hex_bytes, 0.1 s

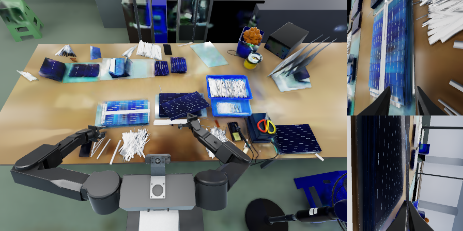R 122 1104 704, -27 26 93, -11 -96 24, 2. L -440 1085 568, 52 58 63, 6 70 -71, 32. Camera 1197, 1 85 53, 100 -1 0

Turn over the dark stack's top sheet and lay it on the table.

800800800800800800FE8800800800800800800AAF
